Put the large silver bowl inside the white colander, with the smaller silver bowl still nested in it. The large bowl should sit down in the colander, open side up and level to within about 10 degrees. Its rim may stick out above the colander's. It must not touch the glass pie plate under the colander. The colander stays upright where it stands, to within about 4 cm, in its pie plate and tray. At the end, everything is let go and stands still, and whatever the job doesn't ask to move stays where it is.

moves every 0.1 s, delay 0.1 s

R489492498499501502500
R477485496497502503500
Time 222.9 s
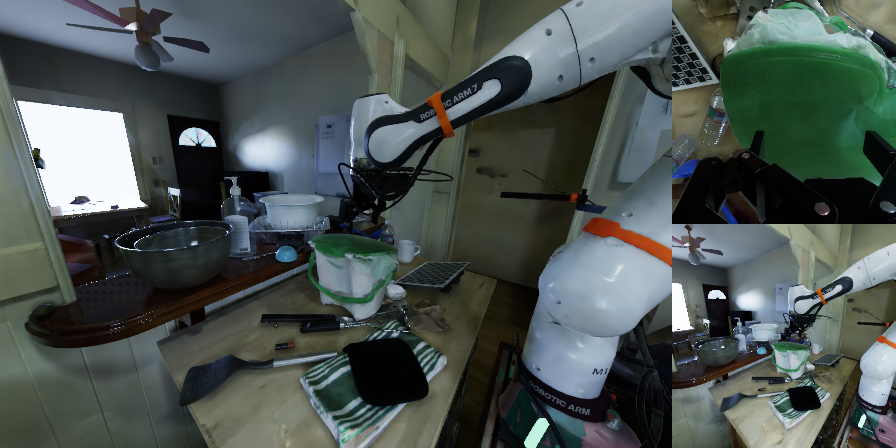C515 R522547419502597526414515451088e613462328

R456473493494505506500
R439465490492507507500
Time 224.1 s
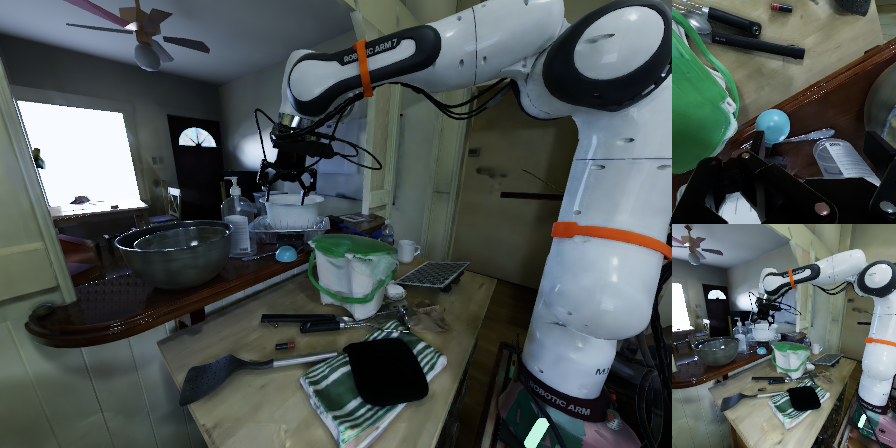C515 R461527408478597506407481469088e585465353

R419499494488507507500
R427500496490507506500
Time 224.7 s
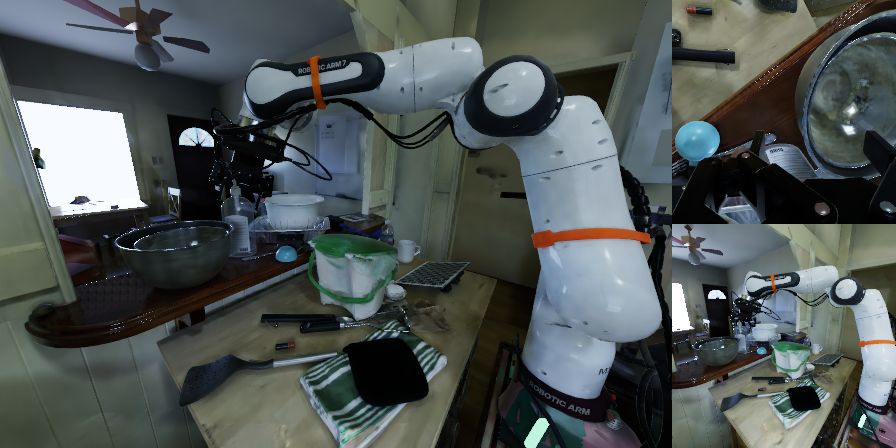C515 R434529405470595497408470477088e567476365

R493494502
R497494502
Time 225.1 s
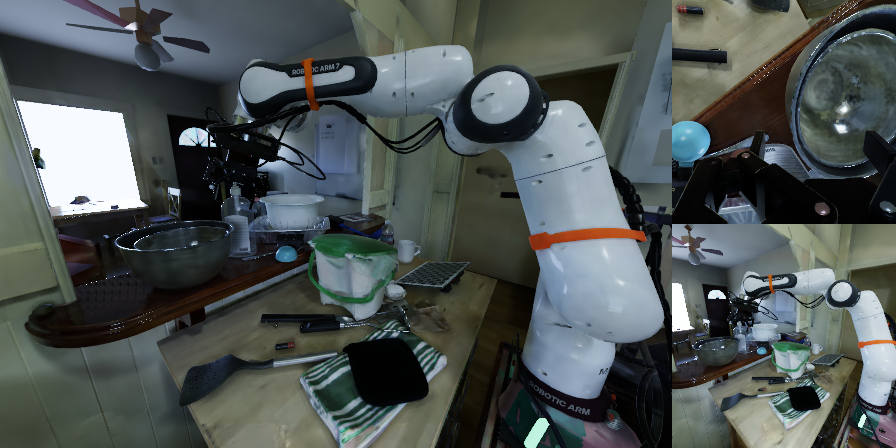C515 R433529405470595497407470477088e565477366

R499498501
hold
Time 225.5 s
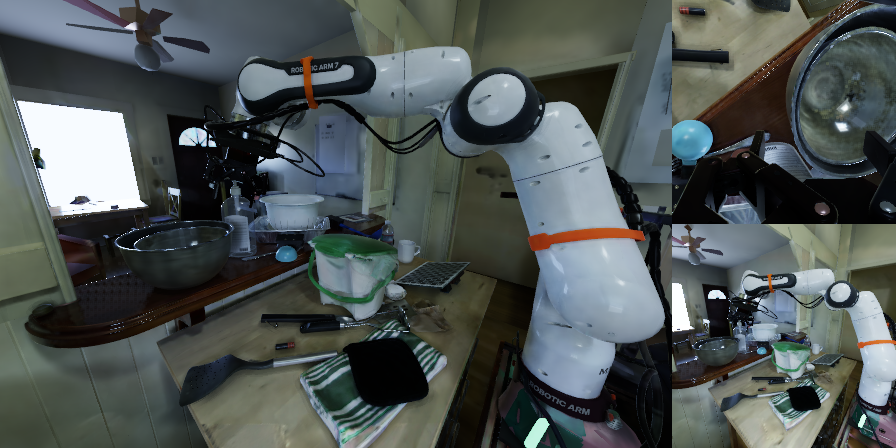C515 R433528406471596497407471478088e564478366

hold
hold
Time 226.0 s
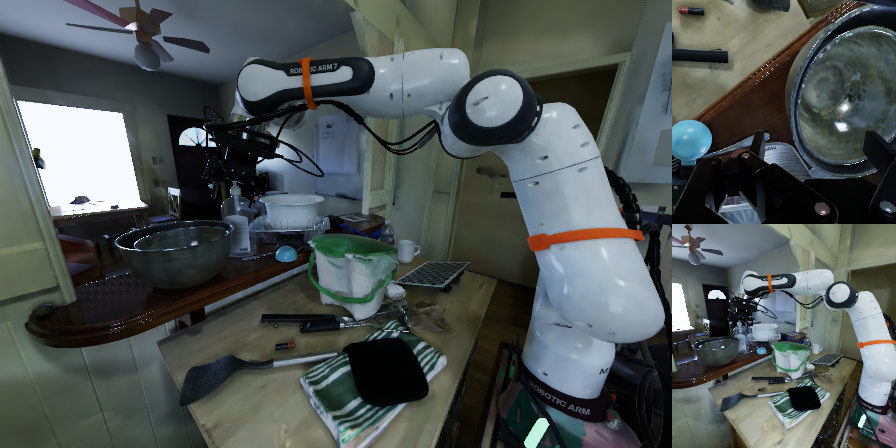C515 R432528406471596497407471478088e564479366

R501523506499500497482
R498537507499500495485
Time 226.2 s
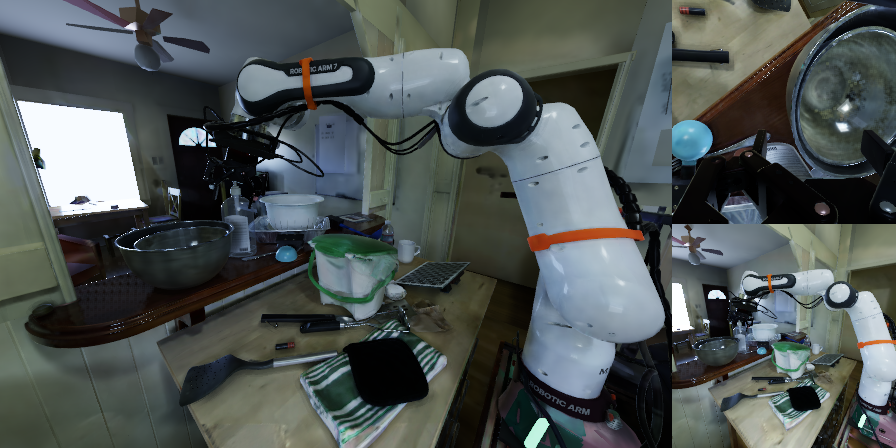C515 R432529406472596497407472478080e564479366

R495547507498500495500
R492552505498500495500
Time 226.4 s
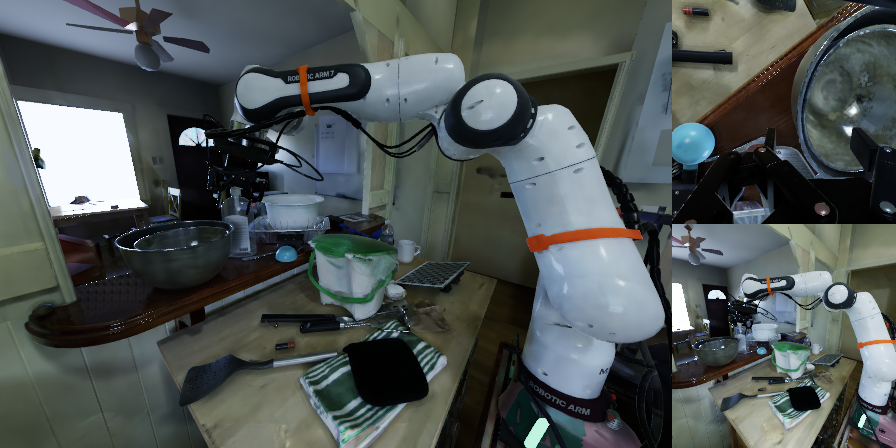C515 R433536407475597496406475478070e562481368

R489552502499500495500
R487545501
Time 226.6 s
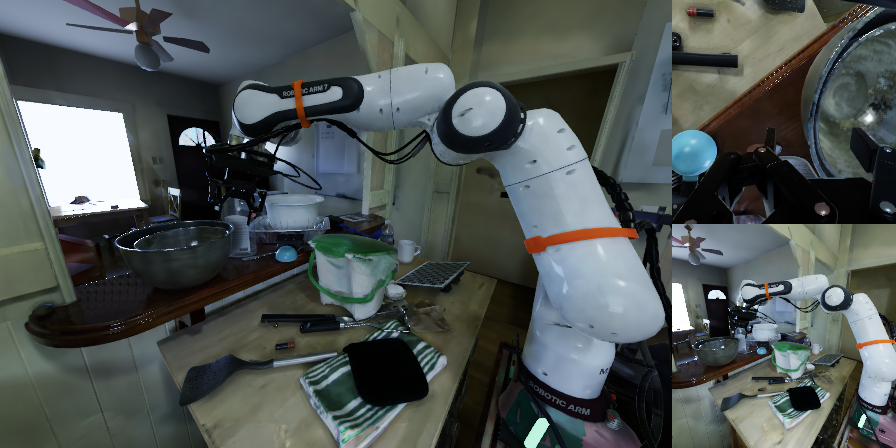C515 R432542407478597495405477479070e560483369

R486539501
R487528502
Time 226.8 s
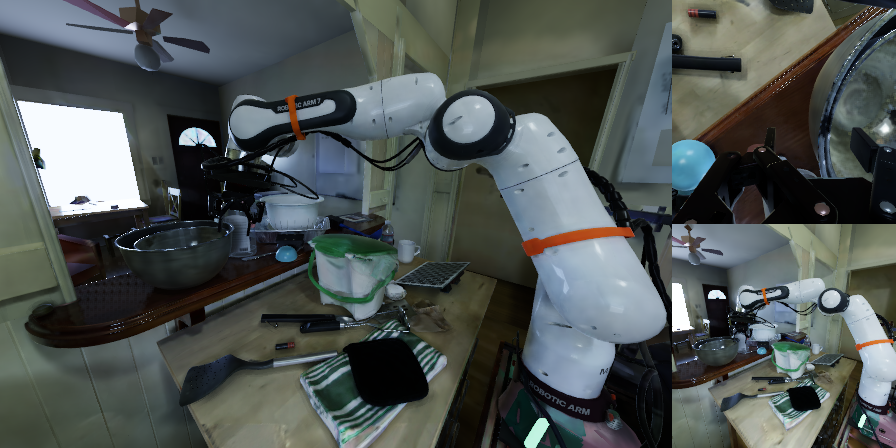C515 R431549406481598494404480478070e558485370

R490520504
R493511505501501503460
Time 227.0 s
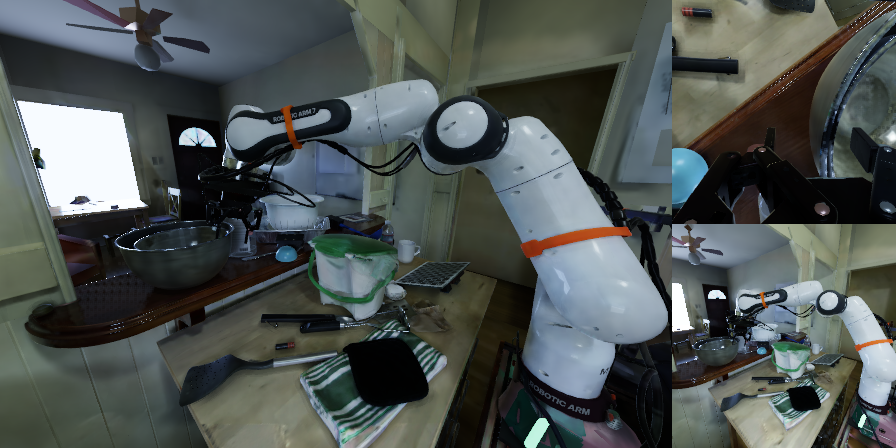C515 R430555406481598493404480478070e556487371

R495505505501501503460
R496502504502501502460
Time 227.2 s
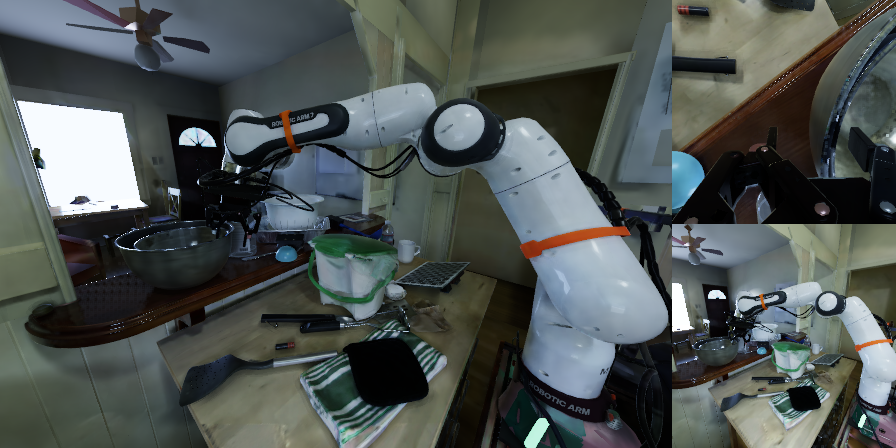C515 R429556406481598493404480478061e555488371

R497502503502501502460
R497502503501501502460
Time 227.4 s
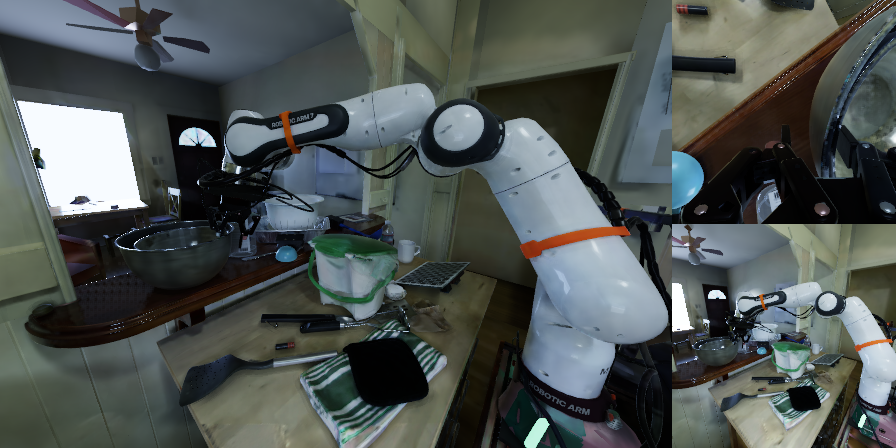C515 R429556406481598494404480479040e555488371

R497502503501501502465
R497503504501501502475
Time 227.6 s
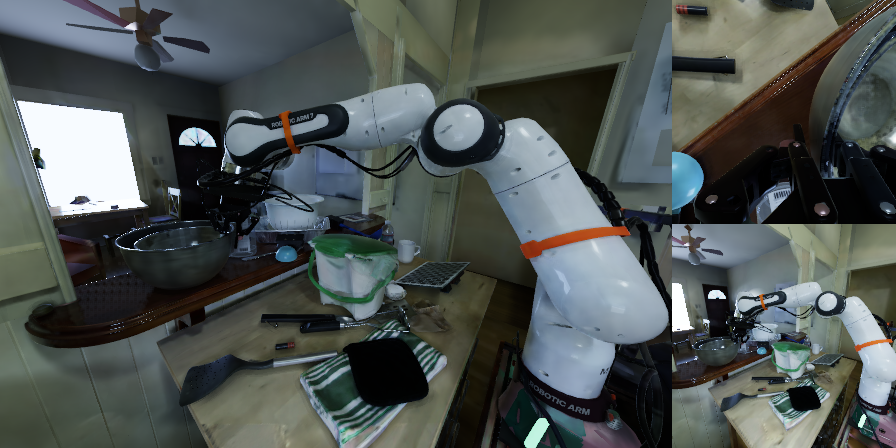C515 R429556406481598494404480479015e555488371

R498503504501501502485
R499504503501500502489
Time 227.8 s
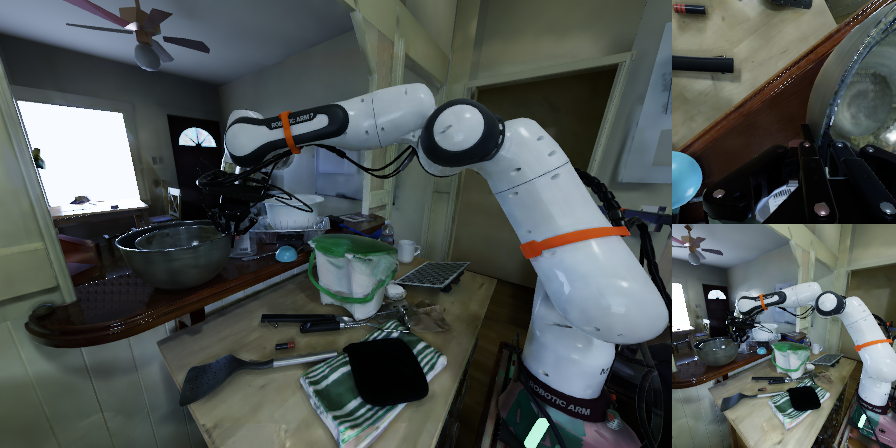C515 R428556406480598494404479479011e555488371

R499504502501500501489
R500495500501501501489
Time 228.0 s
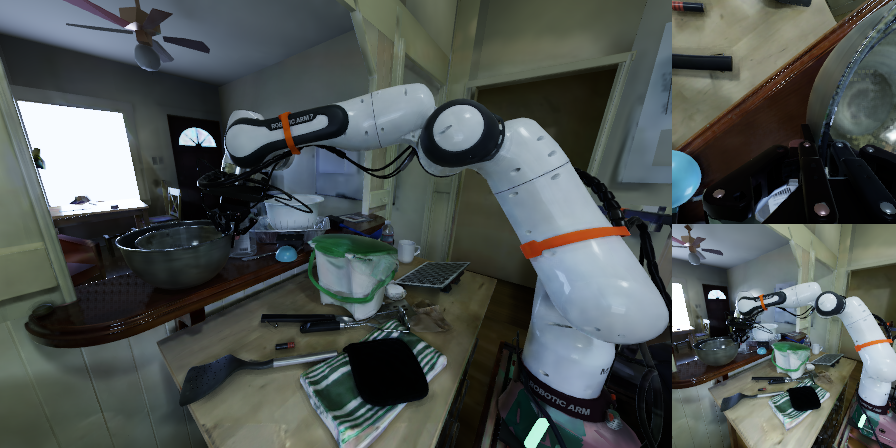C515 R428556407480598495405479479011e555488371

R501487498
R503468495501503502490
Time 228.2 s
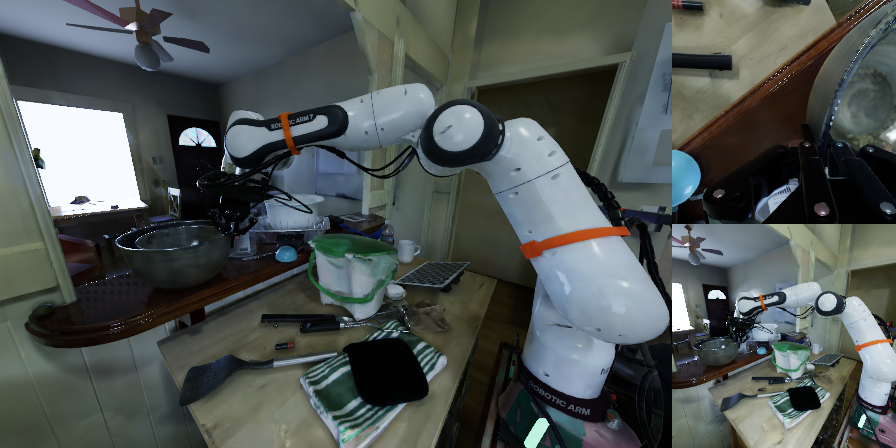C515 R428556407480598495404479479011e555488371

R504450493501504502490
R506430491501505503490
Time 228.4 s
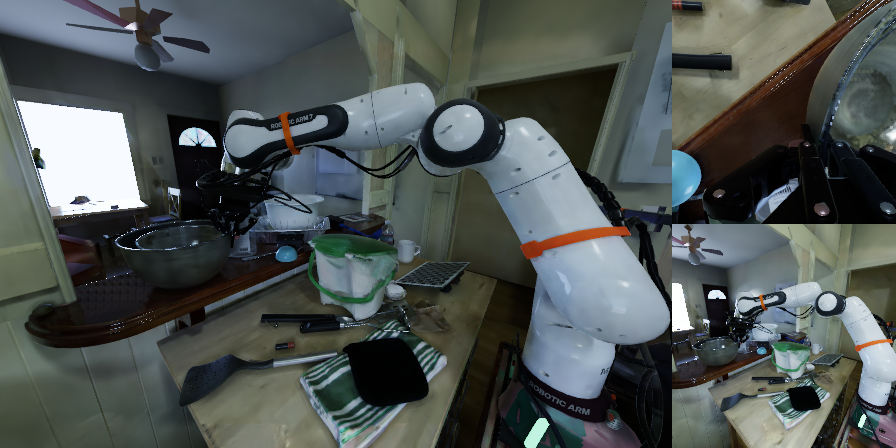C515 R428555407479598495404479480011e555488370

R509415489501506503490
R511418489501505503490
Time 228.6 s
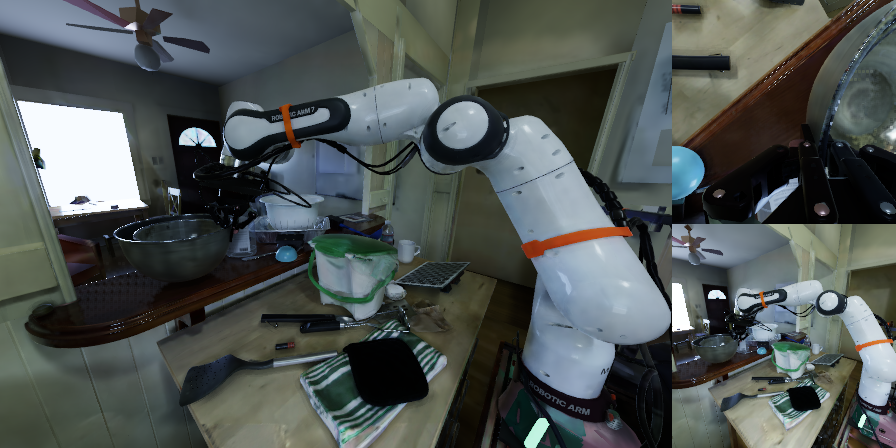C515 R428546406478598497404478483011e557486369

R511428490501504503490
R509451493500502502490
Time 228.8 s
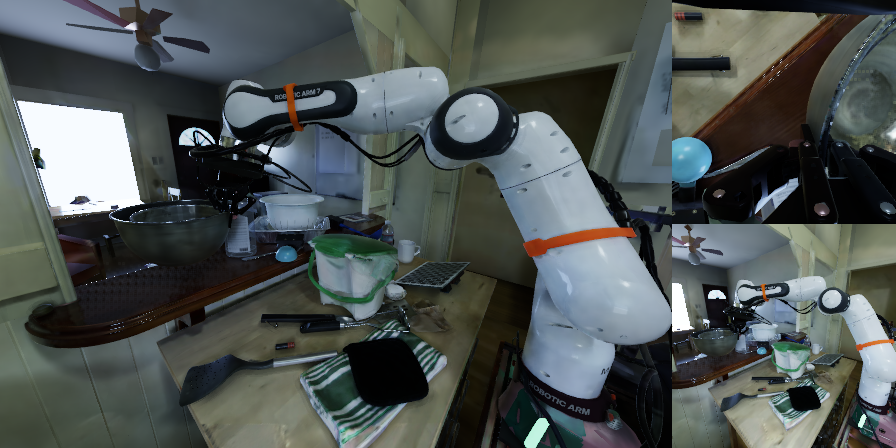C515 R429539405477597498404477485011e558484367

R506469495
R503481496
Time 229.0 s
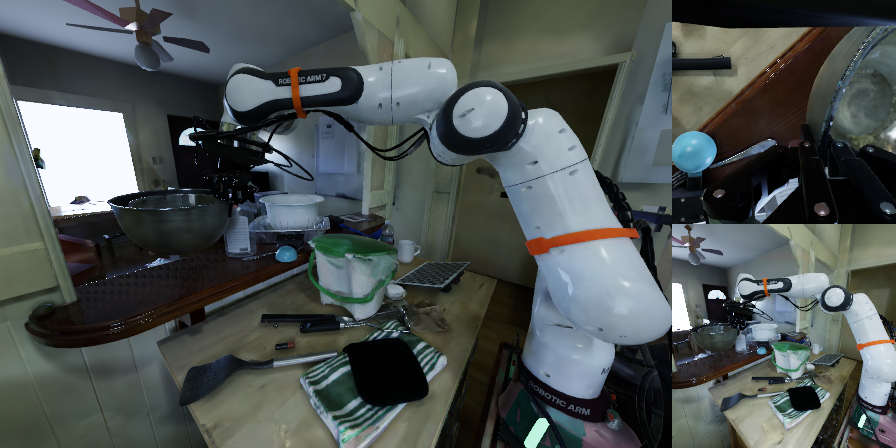C515 R430533404476597499404476486011e559482366

R502485496
R501484496
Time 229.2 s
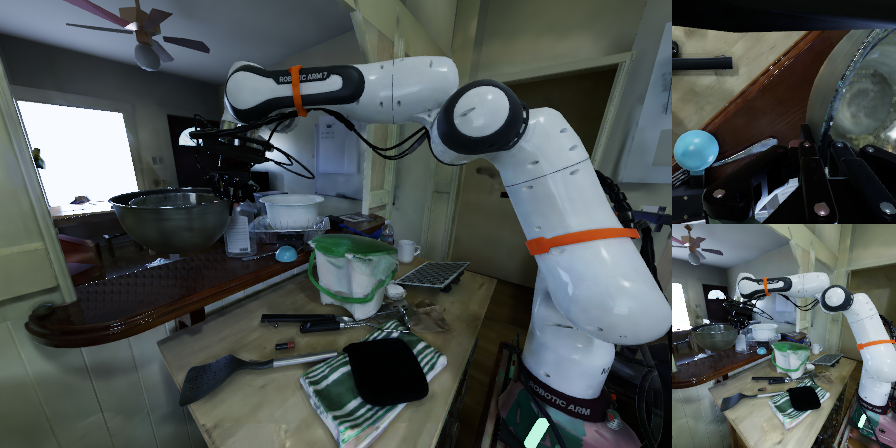C515 R431532405477597500404477486011e559482366

R500484495
R500484495
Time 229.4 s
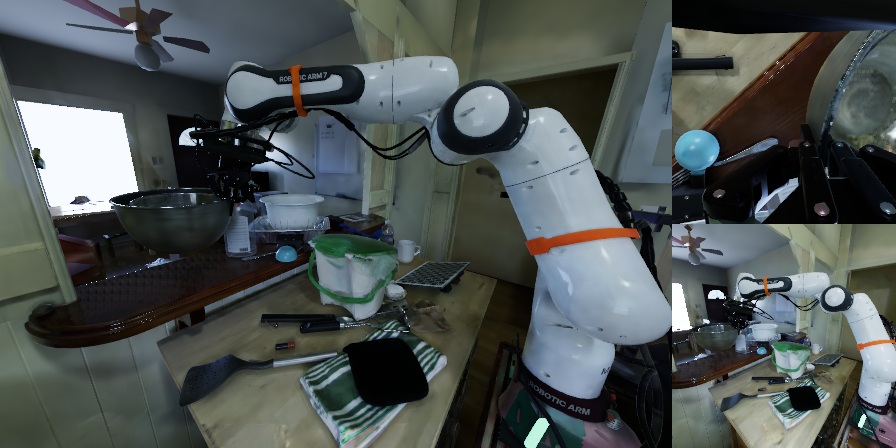C515 R431532405477597499404477486011e559482366

R500487496
R500492497
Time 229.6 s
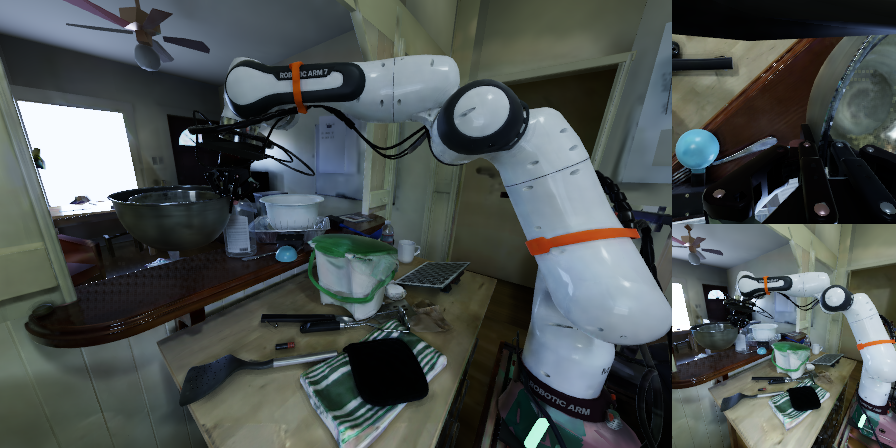C515 R431529404476597499404476486011e559482366

R501496498
hold
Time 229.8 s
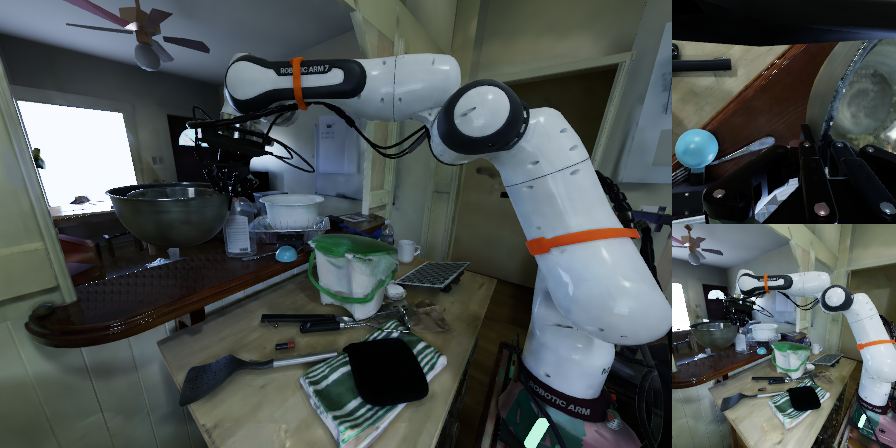C515 R430528404476597499404476486011e559482366

R501501499
hold
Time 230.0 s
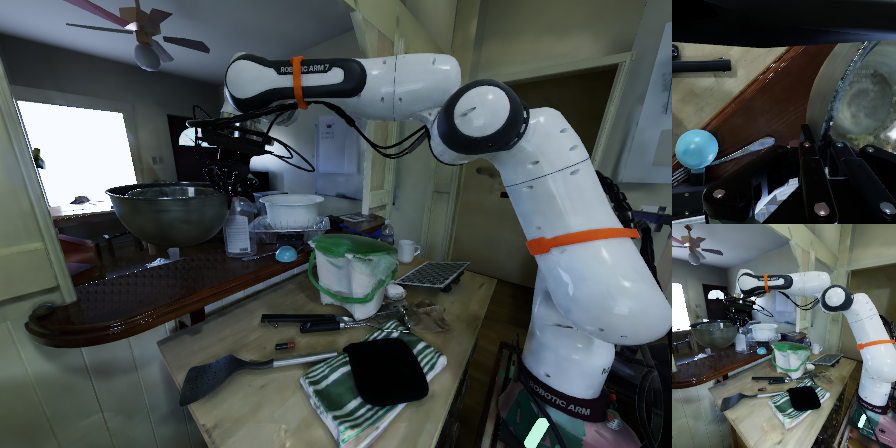C515 R431528404476597498404476486011e559482366

hold
R503490498500501500490
R505479497501502500490
R510458496501504501490
R513440495502505502490
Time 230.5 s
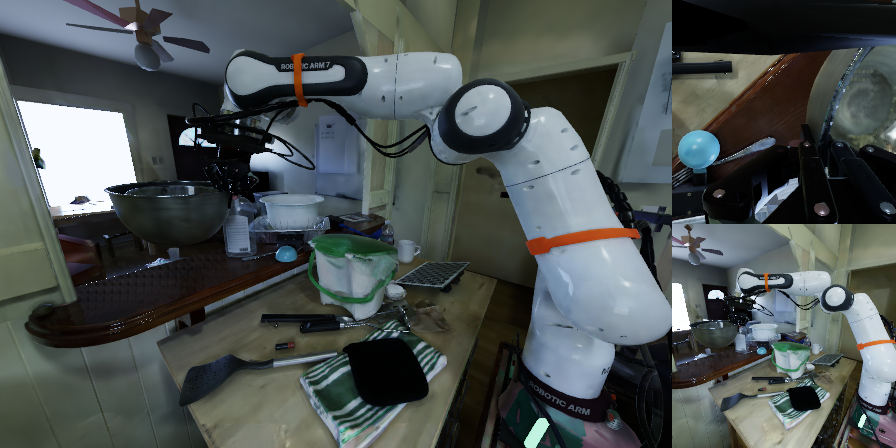C515 R432525403476597498404476487011e560481365

R521426497502507502490
R526420499502507503490
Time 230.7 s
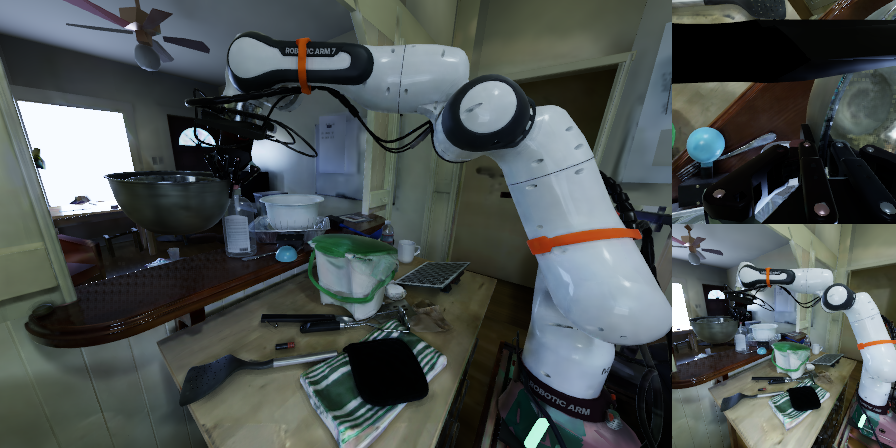C515 R434517402475597499404475489011e561480365

R535422506502508503490
R540427513502508503490
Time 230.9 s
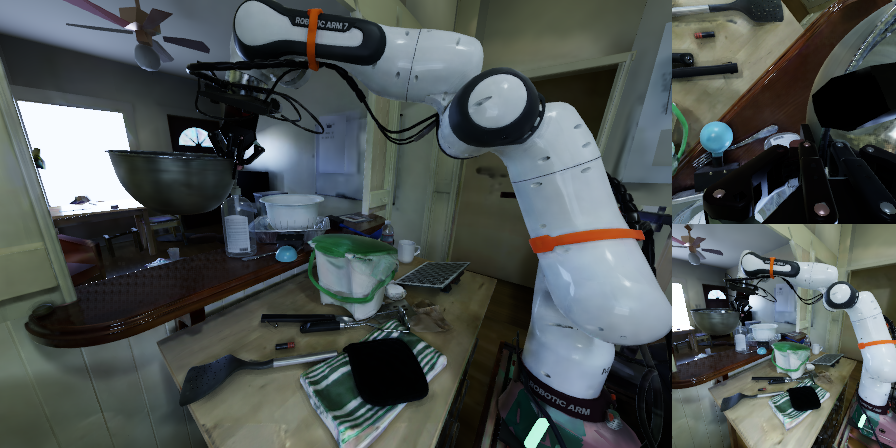C515 R439502401473596501404473493011e563478363

R549438524502508502490
R556447533502508502490
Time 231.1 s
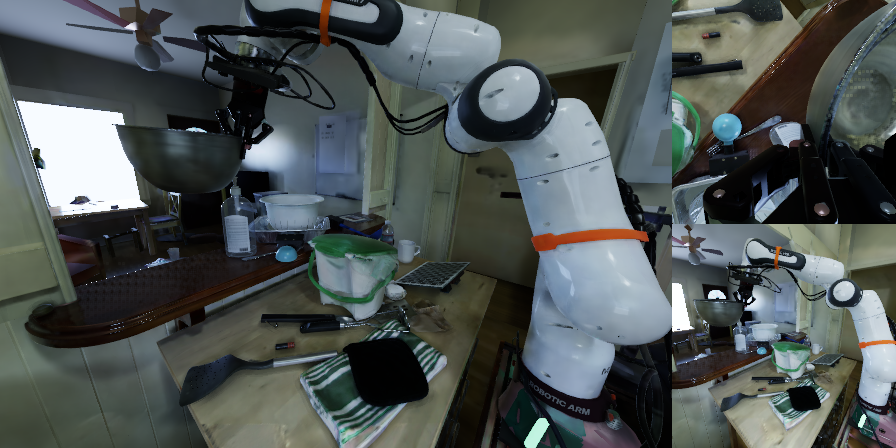C515 R444493402473596503404473495011e565476362

R561462543501508502490
R565473550501508502490
